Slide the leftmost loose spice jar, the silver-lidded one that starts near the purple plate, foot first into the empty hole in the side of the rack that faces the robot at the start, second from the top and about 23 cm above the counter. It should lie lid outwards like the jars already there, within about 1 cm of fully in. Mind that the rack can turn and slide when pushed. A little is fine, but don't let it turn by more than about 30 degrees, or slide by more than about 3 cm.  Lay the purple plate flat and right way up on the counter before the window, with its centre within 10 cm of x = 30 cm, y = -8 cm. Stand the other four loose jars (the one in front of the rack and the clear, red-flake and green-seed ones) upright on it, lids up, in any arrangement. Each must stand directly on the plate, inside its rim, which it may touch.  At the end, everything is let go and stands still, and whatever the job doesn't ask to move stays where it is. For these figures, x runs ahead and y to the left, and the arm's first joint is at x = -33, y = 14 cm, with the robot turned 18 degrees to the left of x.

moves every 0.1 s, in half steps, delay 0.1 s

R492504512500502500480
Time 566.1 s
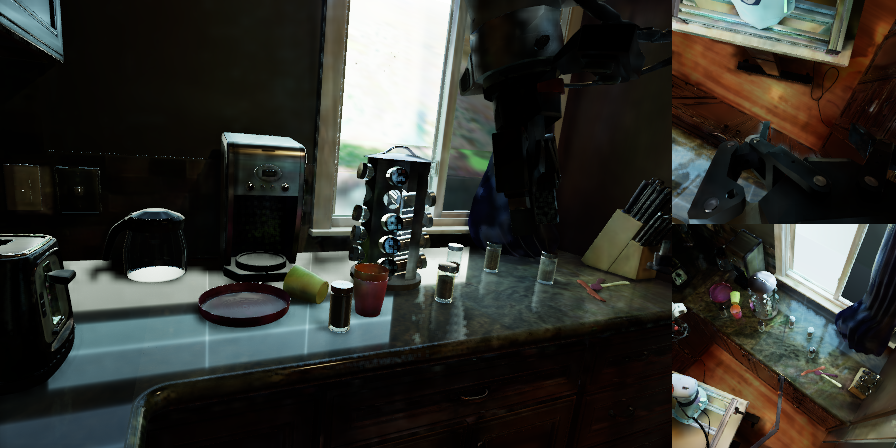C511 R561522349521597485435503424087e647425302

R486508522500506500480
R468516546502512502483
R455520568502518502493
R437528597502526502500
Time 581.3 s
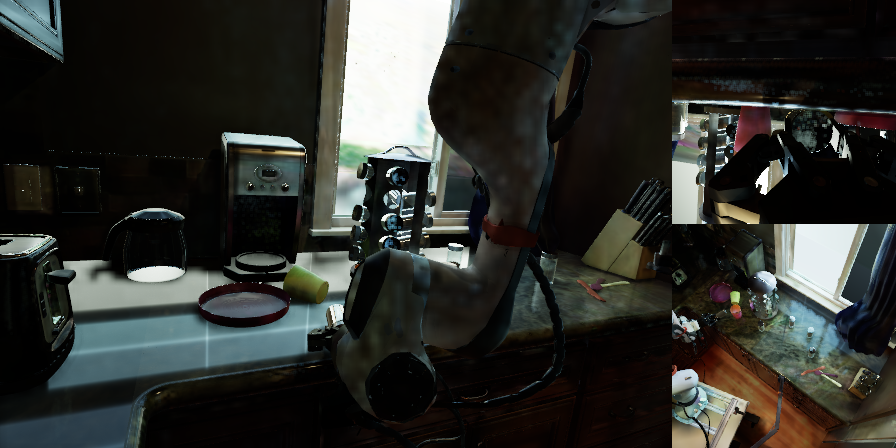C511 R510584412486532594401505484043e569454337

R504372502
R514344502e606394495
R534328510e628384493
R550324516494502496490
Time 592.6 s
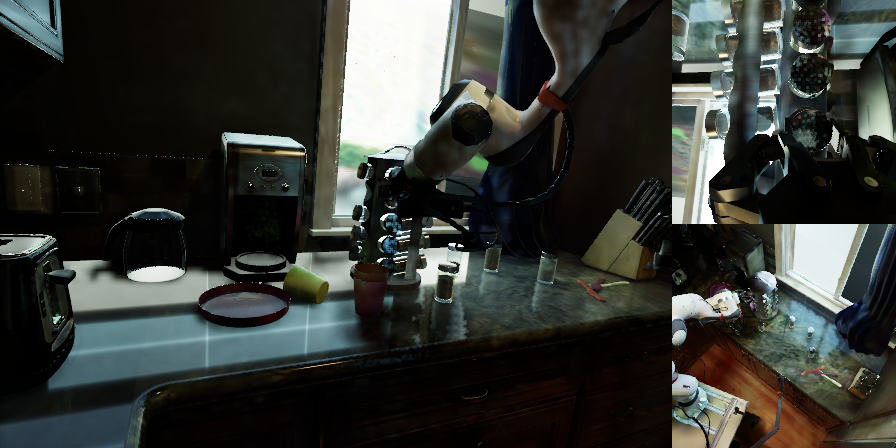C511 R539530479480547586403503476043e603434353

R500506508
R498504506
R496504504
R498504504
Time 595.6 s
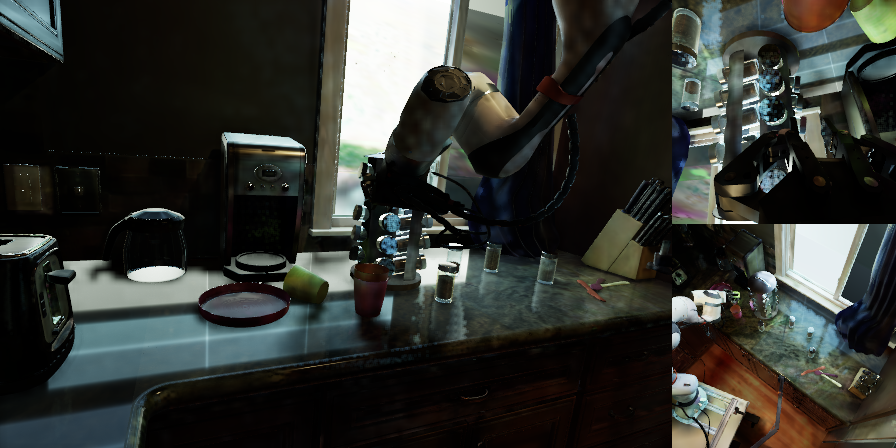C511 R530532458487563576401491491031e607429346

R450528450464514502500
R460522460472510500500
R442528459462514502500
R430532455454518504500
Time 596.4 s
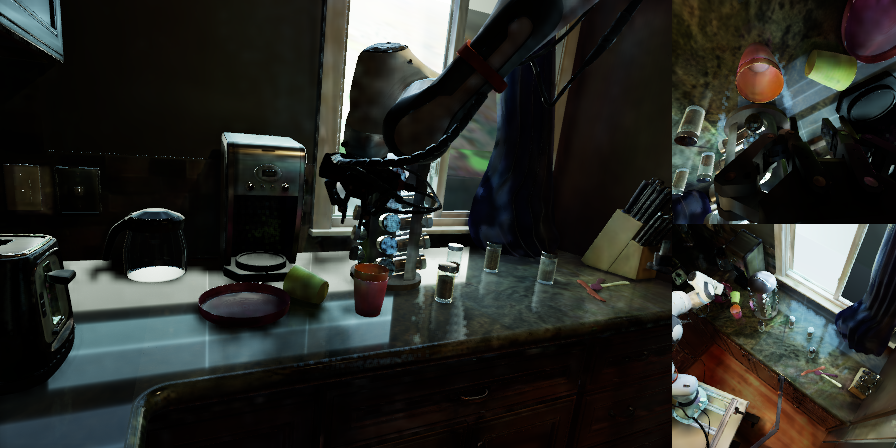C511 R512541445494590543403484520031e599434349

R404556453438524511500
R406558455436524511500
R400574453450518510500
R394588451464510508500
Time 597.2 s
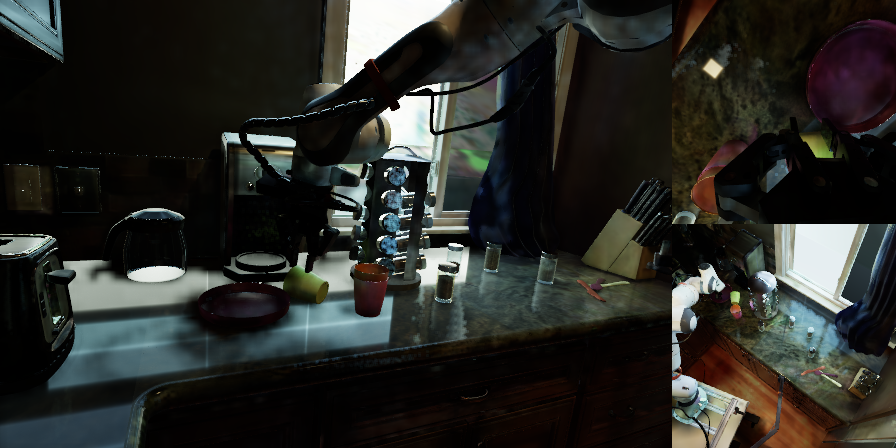C511 R488565432492600506410490543031e582453362

R452538476
R462520482
R472502486
R478494486
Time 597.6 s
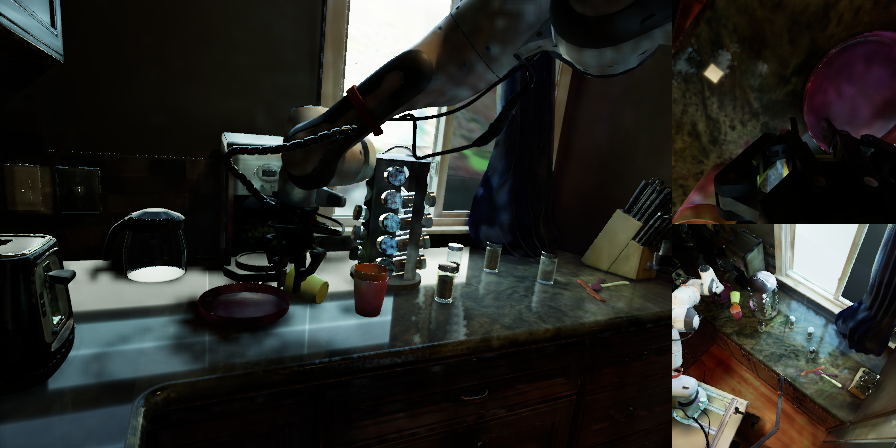C511 R483573430493600504410492543031e578460364

R482490486
R484490484
R484492482
R486492484
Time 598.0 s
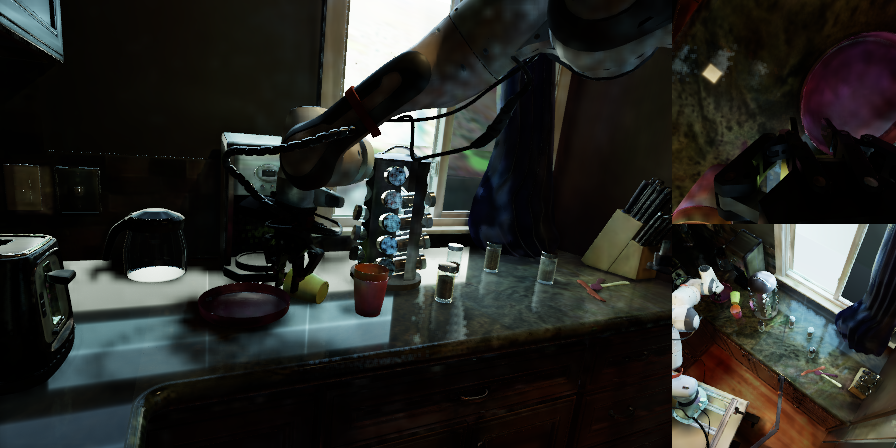C511 R482573430492600505410491543031e578461364

R490494486
R496496492
R502496498
R504498500
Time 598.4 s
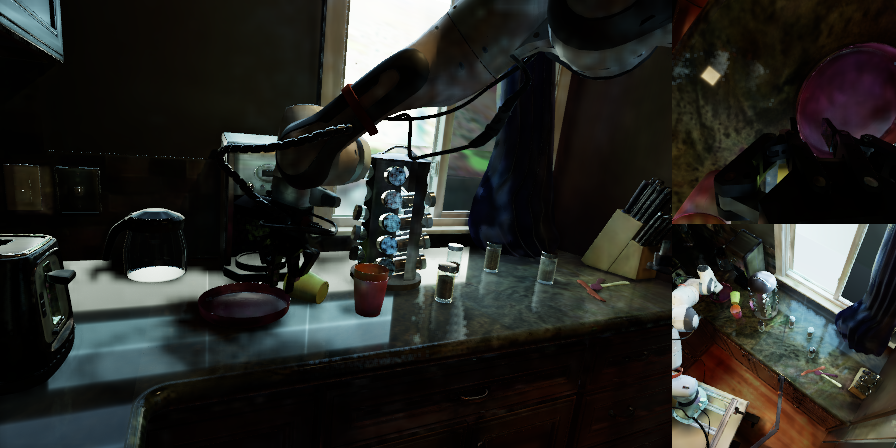C511 R480573428491600504410490543031e577461364

R506498502
R506498502
R506498502
R506498502
R506498502
R504498500
R504498498
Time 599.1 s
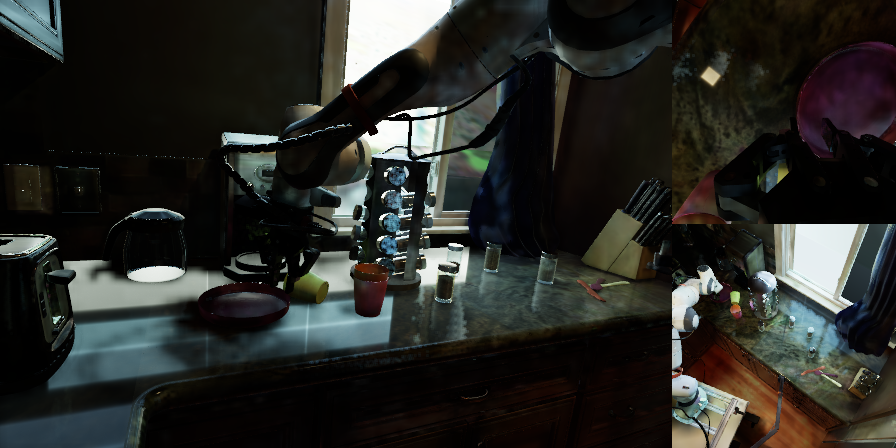C511 R480573429491600504411490544031e577461364

R504498498
R504498498
R504500498
R504500498
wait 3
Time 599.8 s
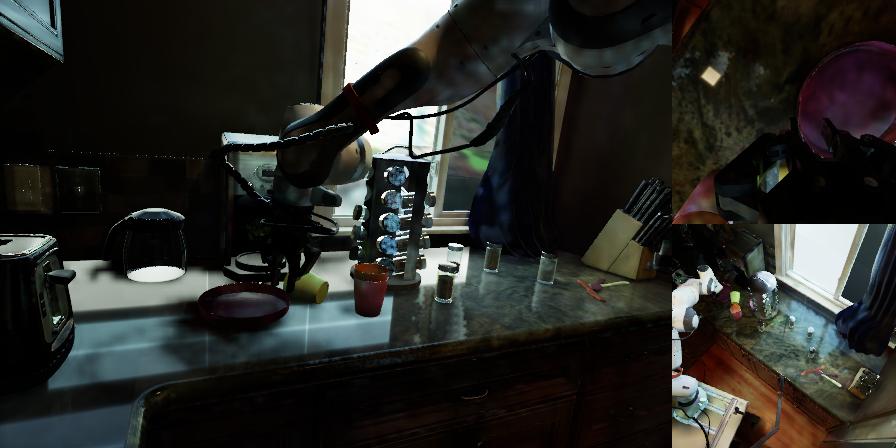C511 R481572428491600504411490544031e577460363

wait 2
R498514500
R498528500
R496552500
R494572502
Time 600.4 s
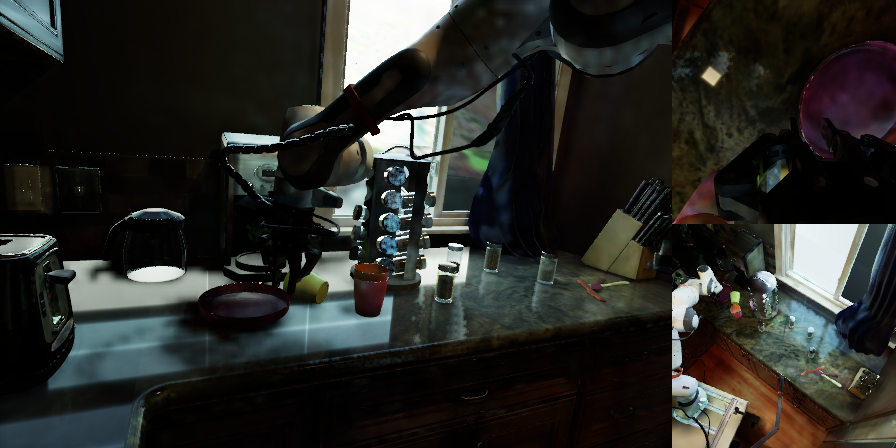C511 R481573428491600504411490544031e577460364

R490582504
R488584508
R486566508
R484548510
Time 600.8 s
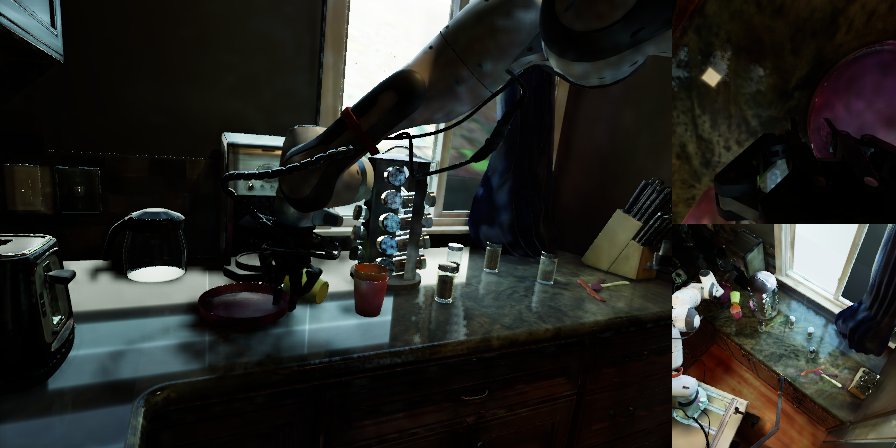C511 R482583427491600503411491544031e576463365

R484528512
R482516512
R482510512
R482510512
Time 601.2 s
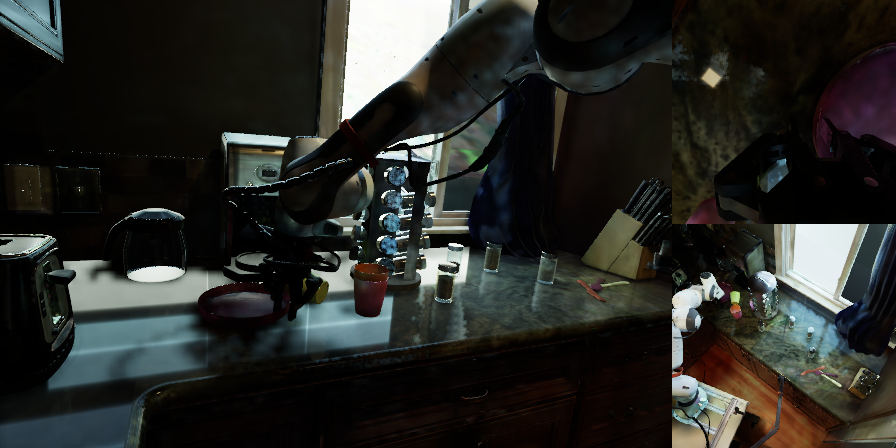C511 R482586427491600503411491544031e575465365

R482512512
R484512512
R486512510502500500468
R490510508502500500468
R494506504500500498470
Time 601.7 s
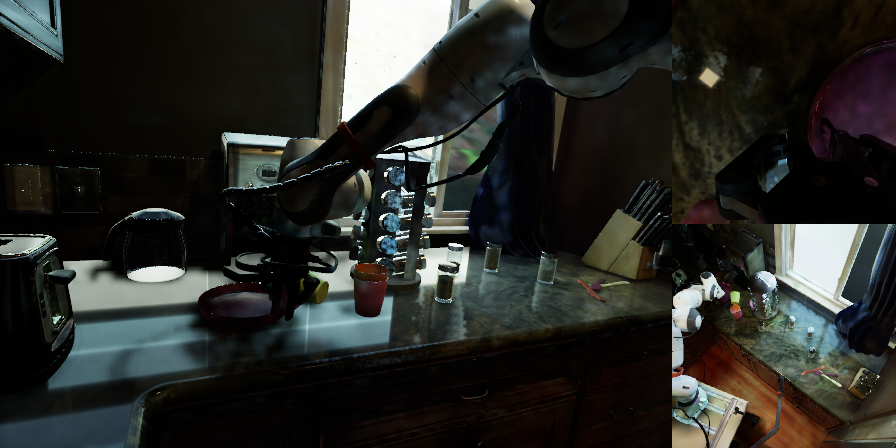C511 R481587428491599504411490544024e574467366

R496502500500500498480
R498498498500500500490
R504498496498500498495
R506486494
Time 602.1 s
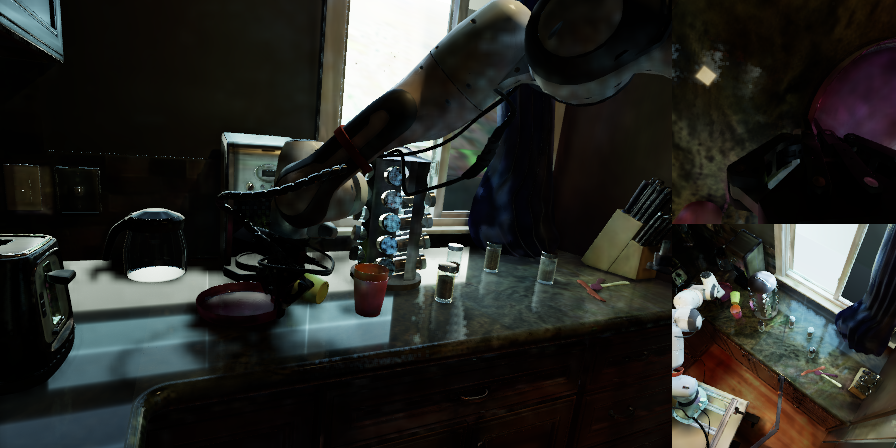C511 R479587429490599505410489543004e574469366

R504474492
R488448482
R474426472
R468388466
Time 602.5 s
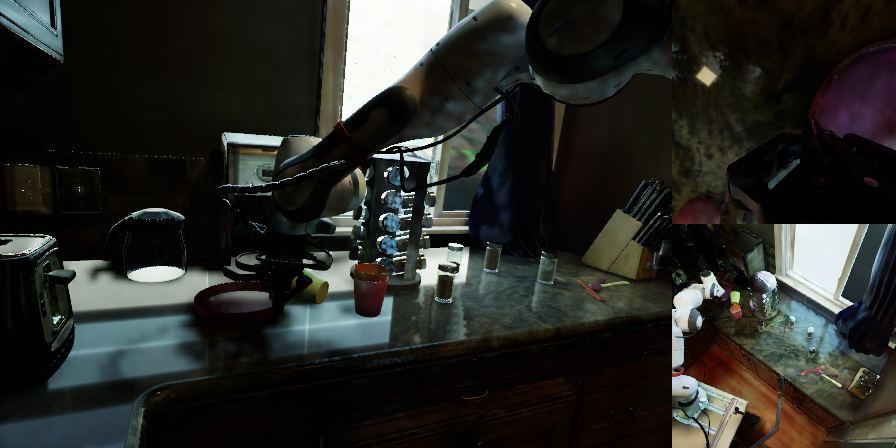C511 R478585429490599504410489543003e574468366

R468358468
R480346474e514434456
R492348480e518434458
R502374484
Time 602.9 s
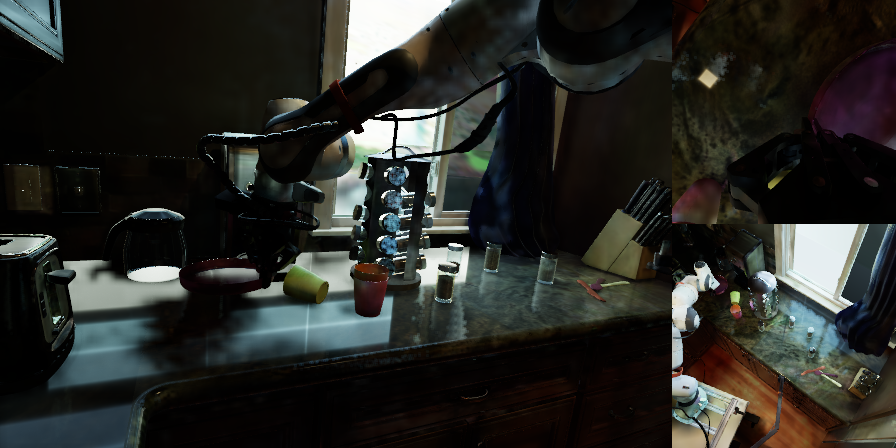C511 R472571426490599503410490542003e574465364

R506400484
R508434486
R506456486
R506474486
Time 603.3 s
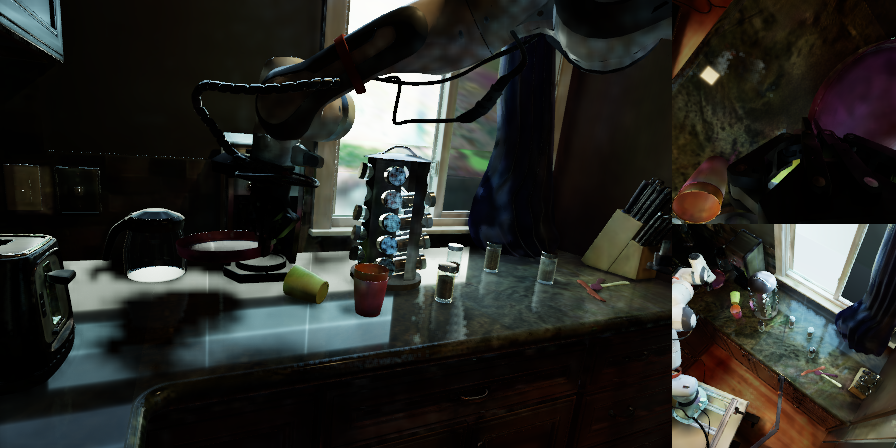C511 R471554425491599505410490542003e576459361

R506482486
R506484486
R504484486
R504484486
R504484486
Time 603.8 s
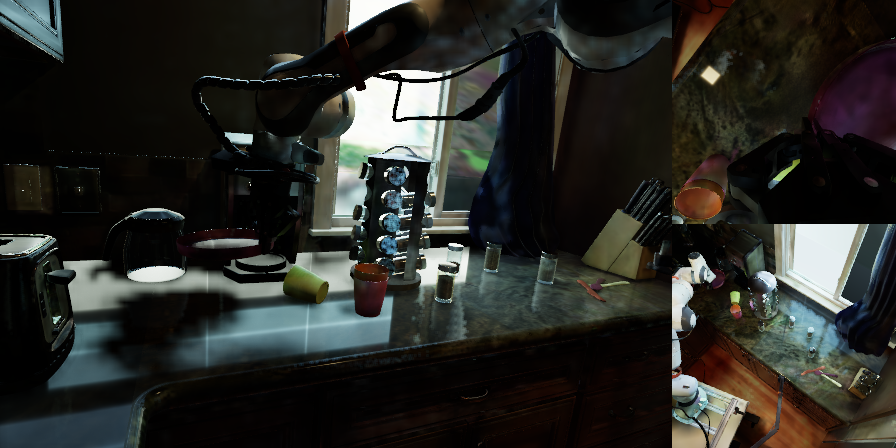C511 R471553425491600505410490542003e576458361

R504484488
R506486490
R506492494
R508500496
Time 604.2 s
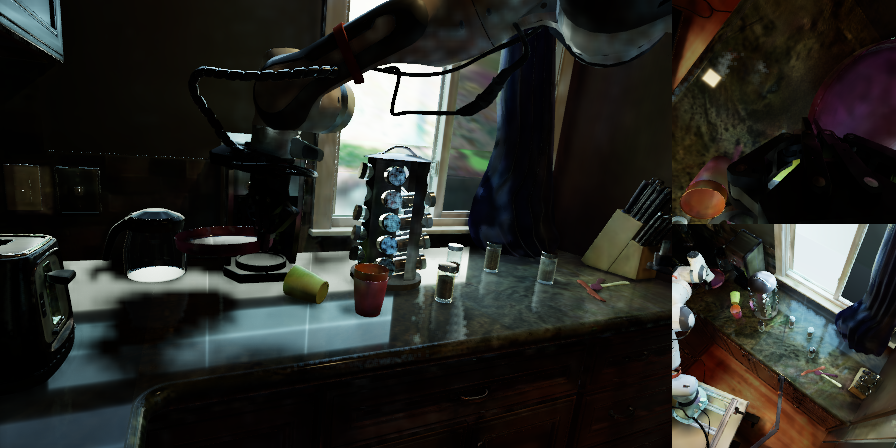C511 R471551424491600504410490543003e576458359

R508504498
R506506500
R502504500
hold
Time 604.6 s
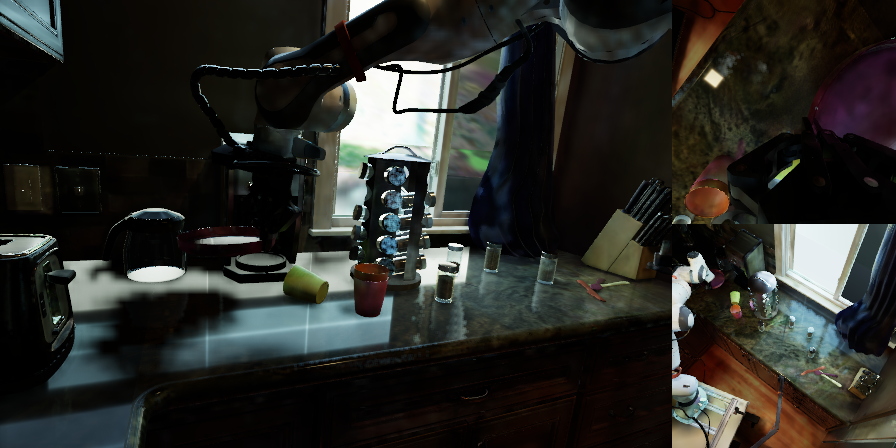C511 R472551424492600503410491544003e577457359

R496500502
R496498502
R496498502
R496500502
R496500502
R496502502
R496502502
hold
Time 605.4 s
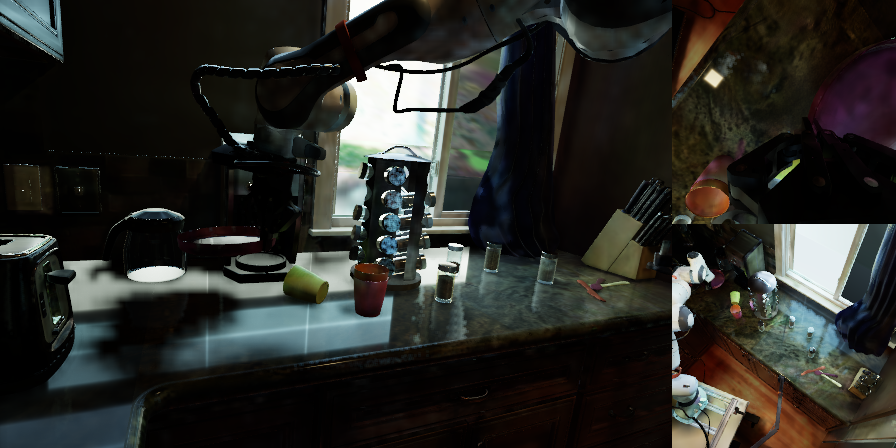C511 R472551424492600504410491544003e577457359

hold
hold
R514502500
R528500500
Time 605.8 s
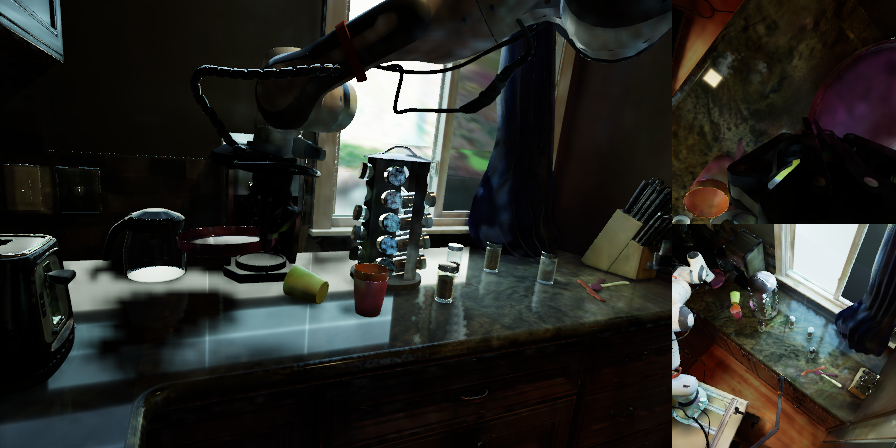C511 R472551424491600504410490543003e577456359

R560498499
R588494499
R624490495
R650486491
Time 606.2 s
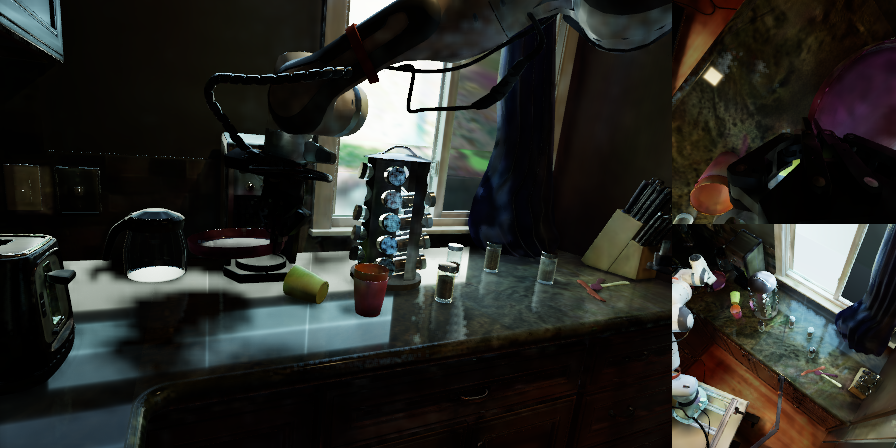C511 R477552425491600504410490543003e579453359

R670484484
R680482480
R682482478
R682482478
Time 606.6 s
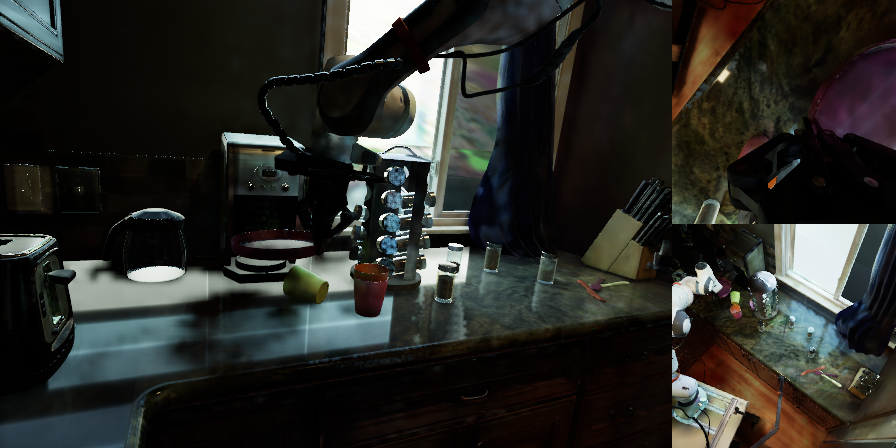C511 R501552426492600504410491543003e593440355

R680484478
R676484480
R672482482
R668482485
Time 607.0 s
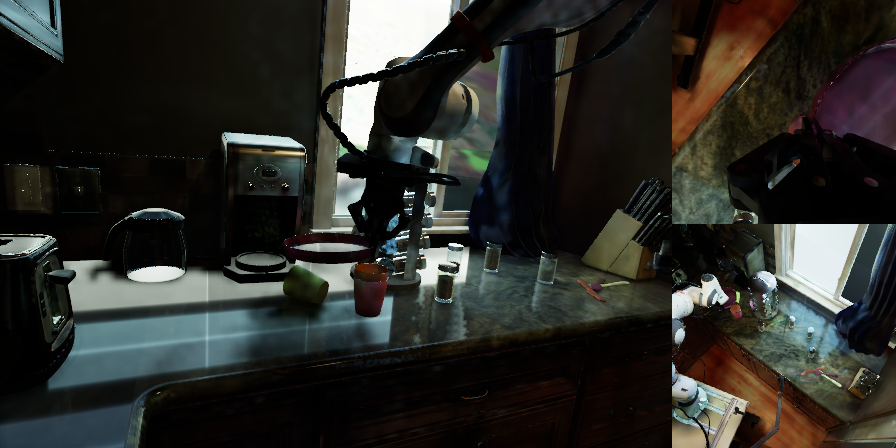C511 R524551425492600503410492543003e605431349

R666480489
R662480491
R660480501
R656480509
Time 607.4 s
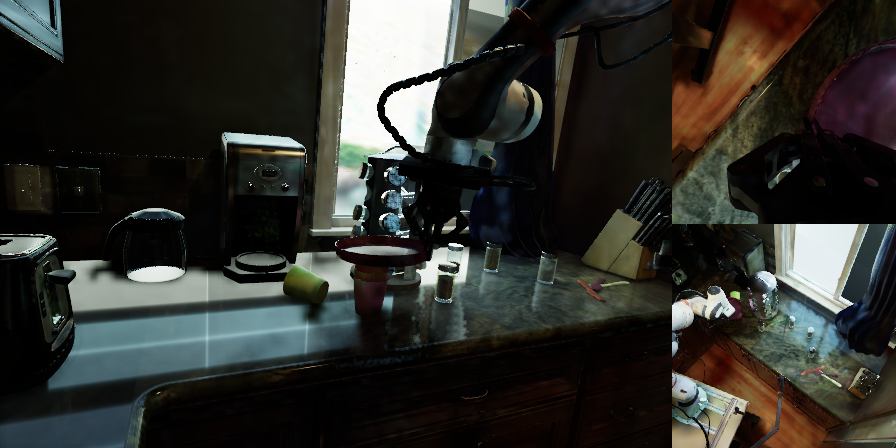C511 R553551424493600503410492544003e618425340

R654482523
R650484535
R644486551
R641486563
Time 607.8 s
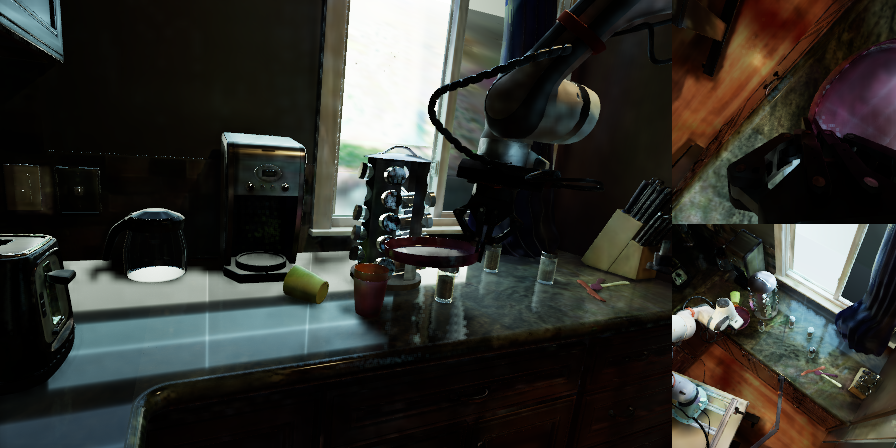C511 R575550426492600503410492544003e626423335

R633488579
R629492591
R621492605
R615496621
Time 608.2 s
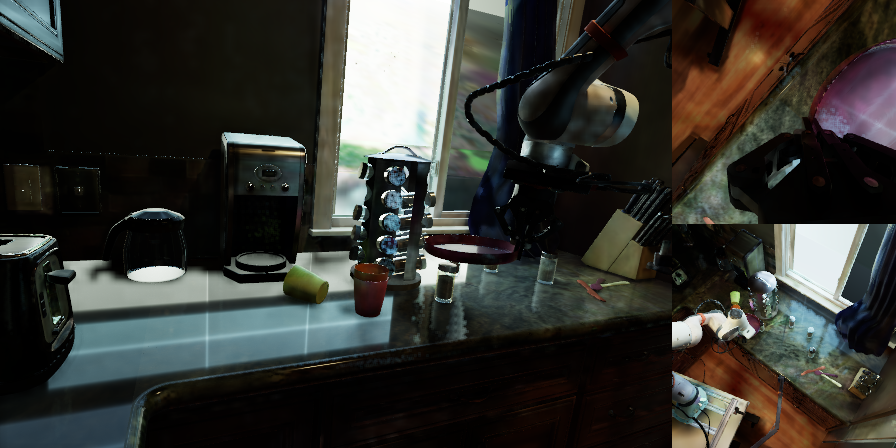C511 R600549435490599504411490544003e631423336

R611502635
R607508641
R607510647496498496497
R607512649494498496497
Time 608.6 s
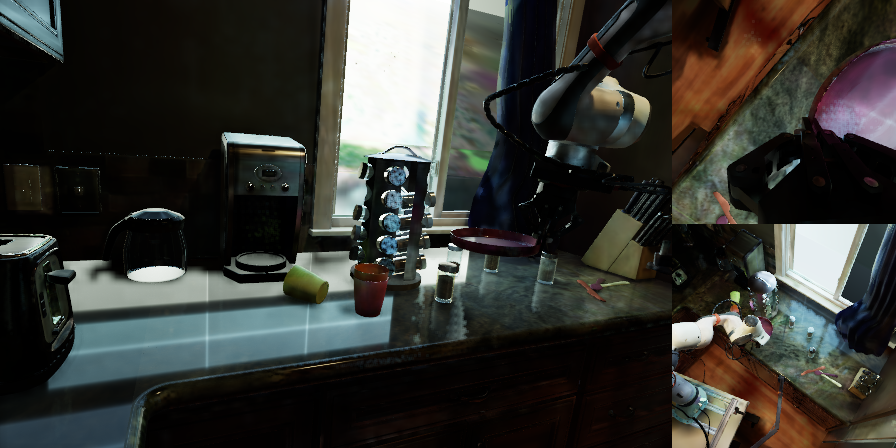C511 R616549448489599506411487544003e630424342

R609514649494498496497
R609514649494498496497
R603528643494496496497
R597544637494496496497
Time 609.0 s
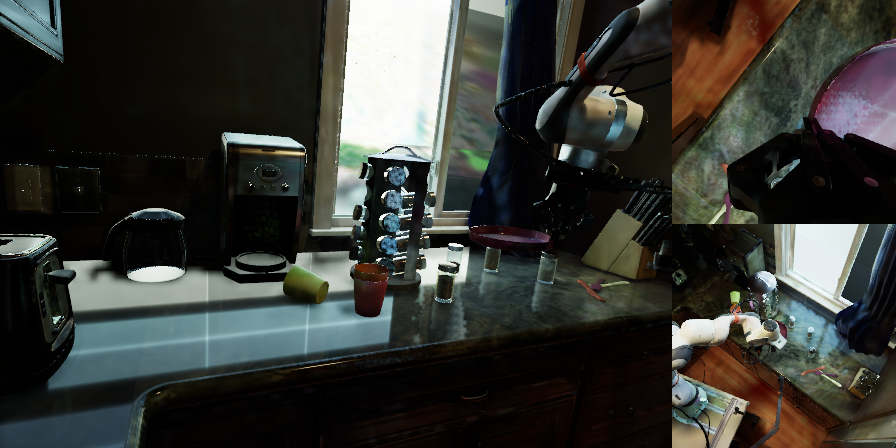C511 R633550466490599507411488545003e628430356

R575570615494496498497
R555592598494496498497
R529612572494496498497
R508620554494494500497
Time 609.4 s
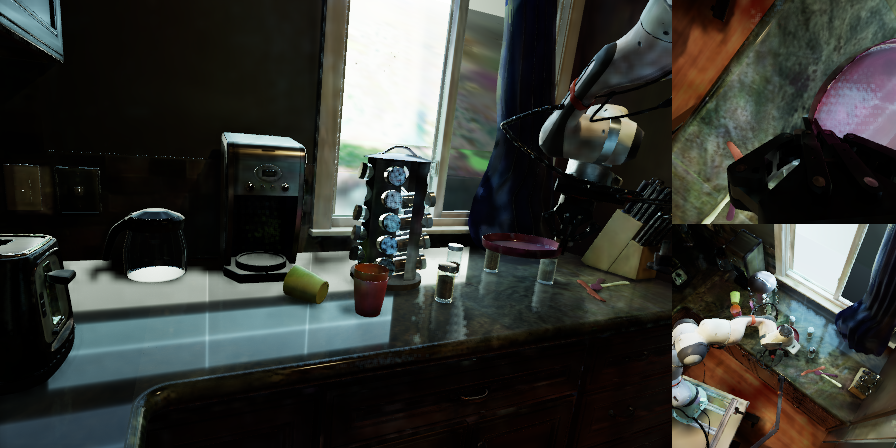C511 R648559480491599506411489545003e628440373

R498622544
R494620538
R496602534
R496586532
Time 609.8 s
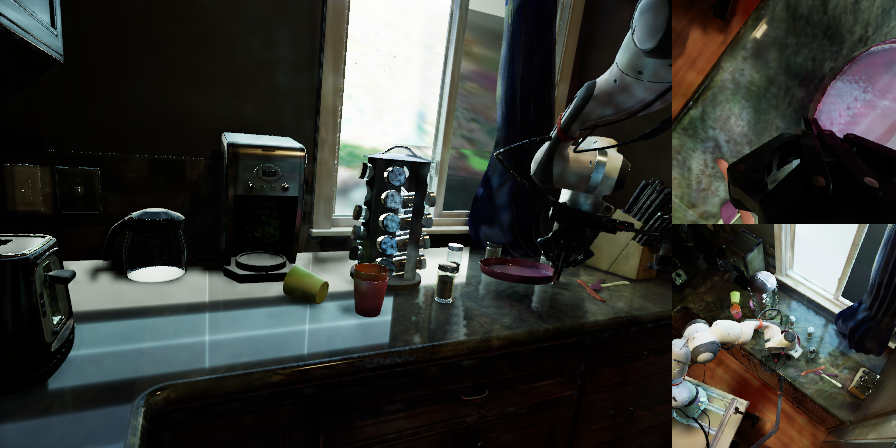C511 R649576482491600503411490544003e628449382

R494558532
R494538532
R492520532
R492510530
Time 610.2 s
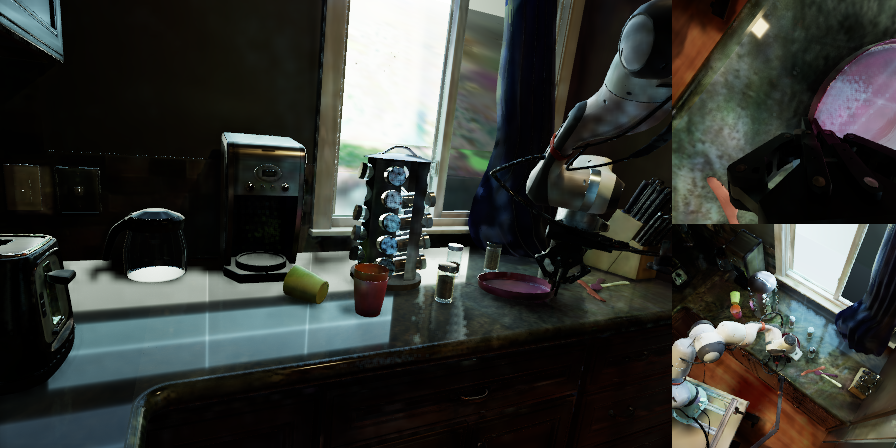C511 R649585483491600503411491544003e627454386

R492506528
R492506528
R492506526
R494508522
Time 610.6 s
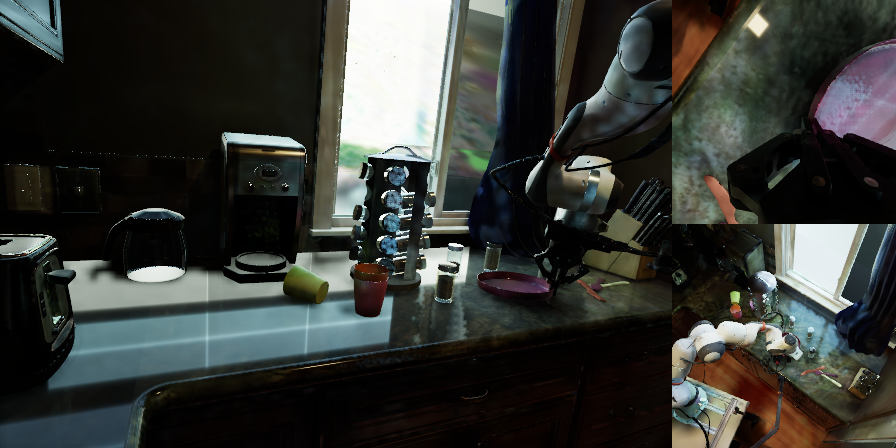C511 R649585484491600504411491544003e628455387

R496508514
R498506506
hold
hold
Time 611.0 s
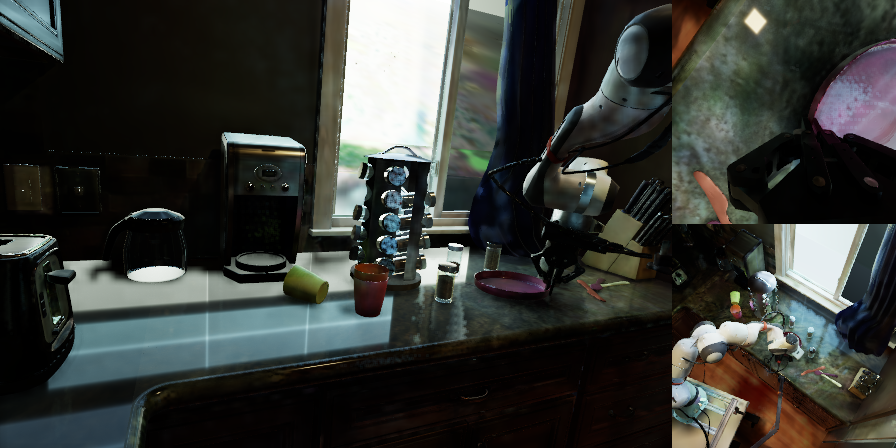C511 R649586487491599505410490543003e628457388

R498500494
R498500492
R498500492
R500500492
R500500494
R500500494
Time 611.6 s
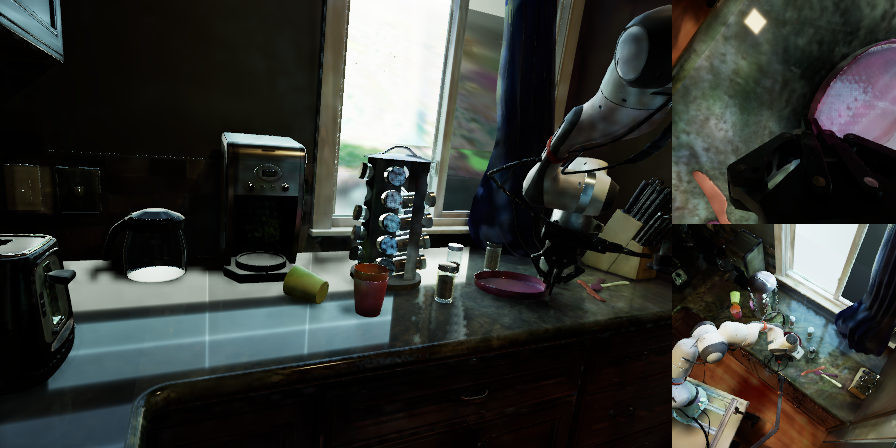C511 R648586487491599504410490543003e628457388

R500500496
R500500496
R500500496500500498522
R500498496500500498522
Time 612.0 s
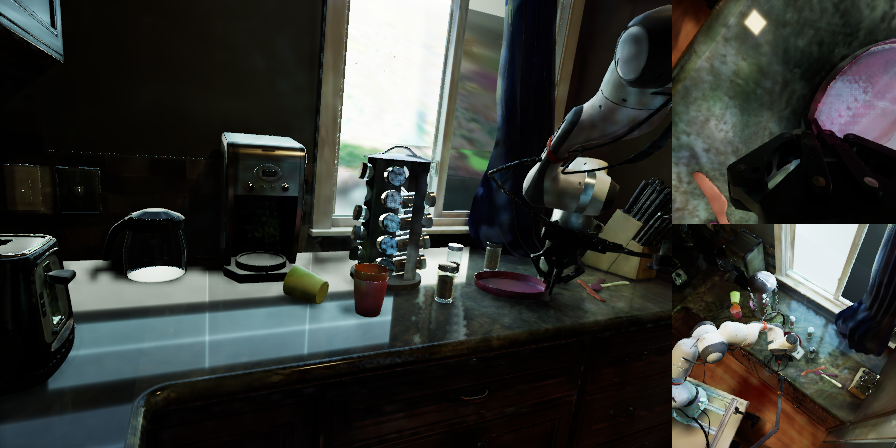C511 R648586487490599504410490543003e628457388

R500498496500502498521
R502498498500502498512
R500484500
R500468500
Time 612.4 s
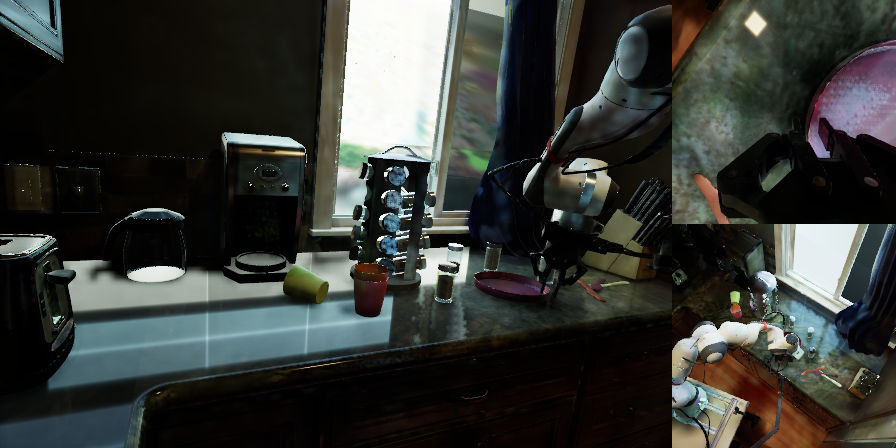C511 R648586486490599504410490543025e628457388

R500438500
R500410500
R502374498
R502348498
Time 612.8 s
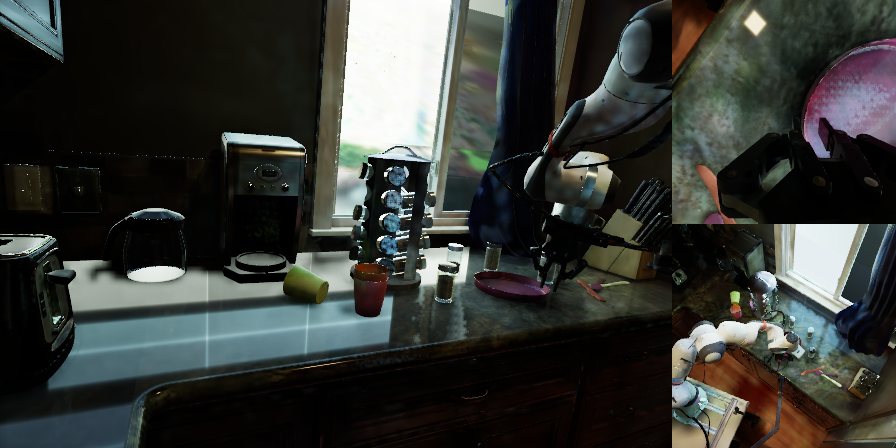C511 R648583487490599504410489543025e628455387

R494344522504502494540
R488348546510502492540
R477396586520500484540
R471442618528498476531
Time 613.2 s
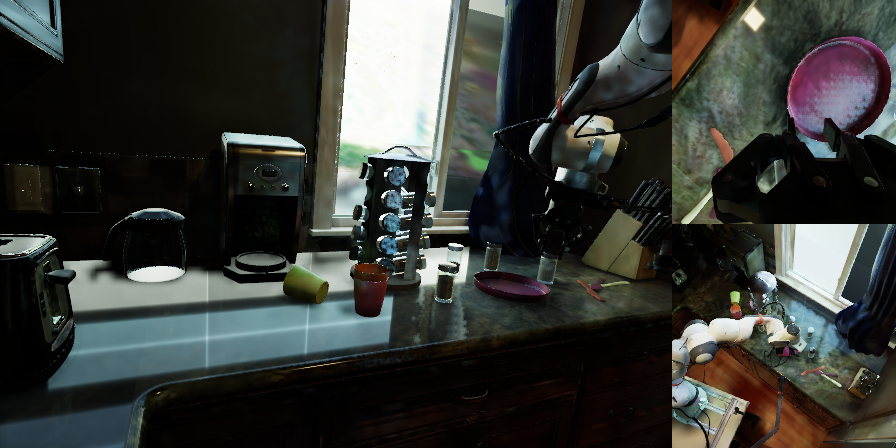C511 R647559492491599508410489542041e628447381

R467486642532498472522
R469512662536500470513
R474528674538500468500
R478530680540500468500
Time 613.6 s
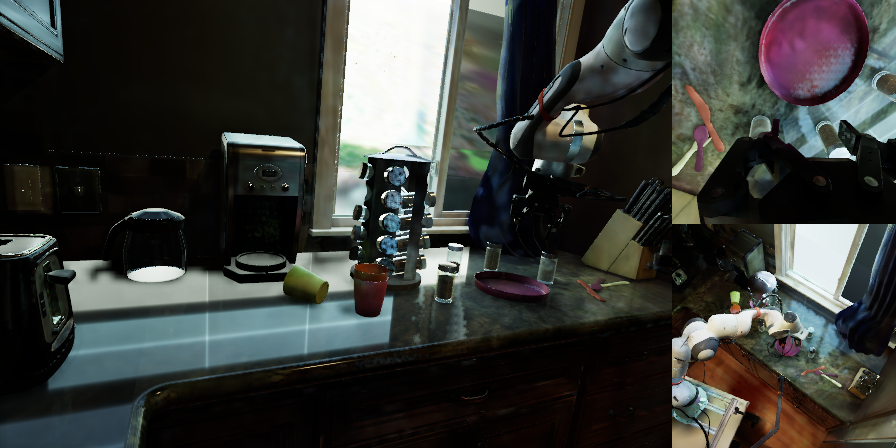C511 R641553508500598522408492538068e624451383

R482526670538498470500
R481518658534498474500
R487510632530498478500
R491504612526500480500
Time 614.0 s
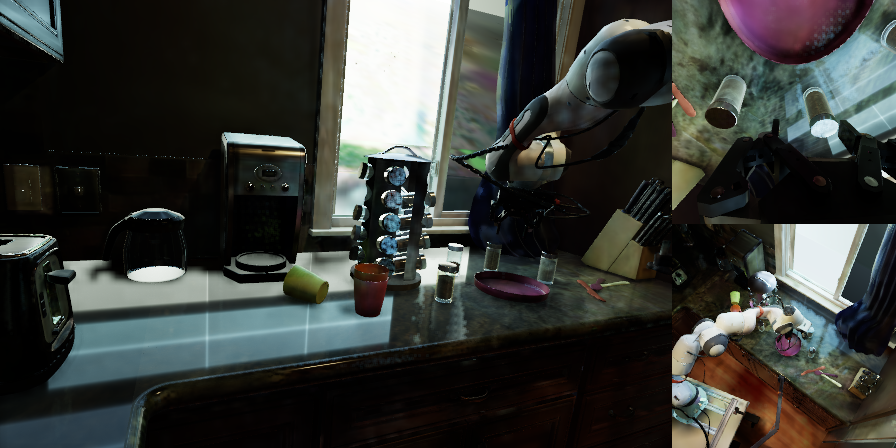C511 R637558527510593535407496536068e619463391

R495498586520500484500
R497496566516500488500
R498492548512502492500
R500492534510502494500
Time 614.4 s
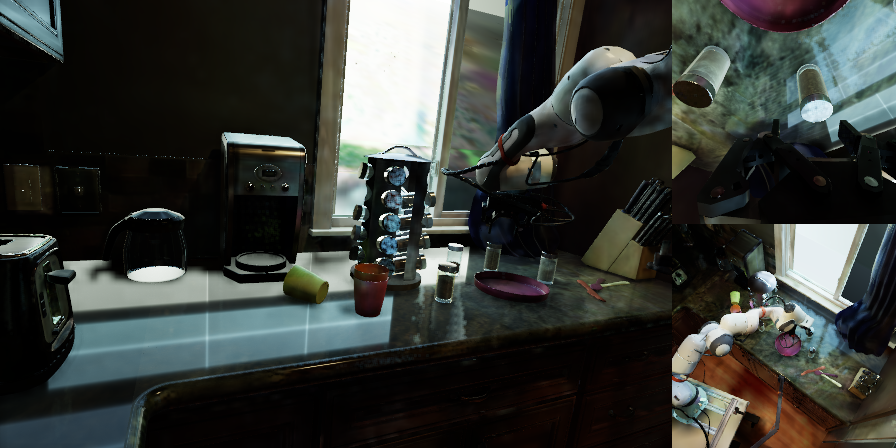C511 R635559538515589543406500535068e618474396

R502492526508502494500
R502494520508502494500
R502494518506502496500
R502494516506502496500
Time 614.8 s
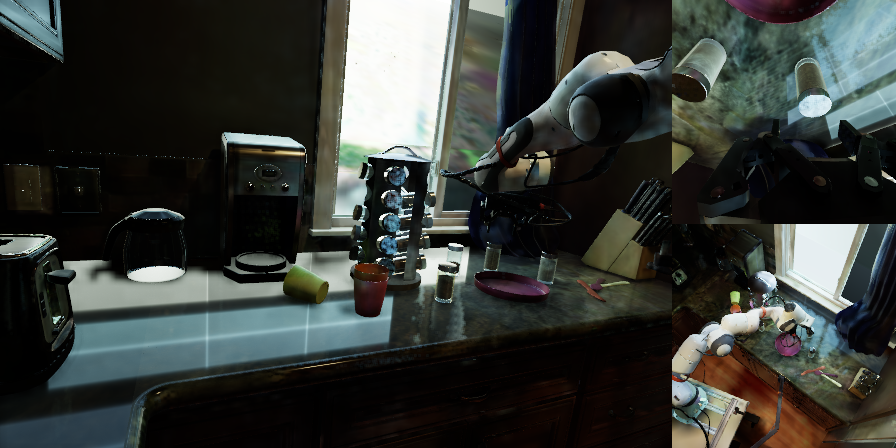C511 R635559540516588544406500535068e618476397

R500496514506502496500
R500498512
R500500506
hold
